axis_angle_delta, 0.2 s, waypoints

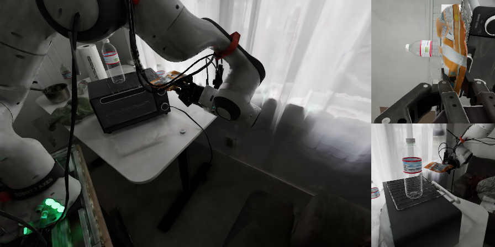R 518 58 250, -28 96 9, 0 10 -100, 22. Camera 197 -503 565, 42 65 -63, 81 -59 -7

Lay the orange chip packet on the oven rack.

position: 0.3 7.2 2.0; rotation: -0.96 0.25 0.12 2.7; gripper: 2.2
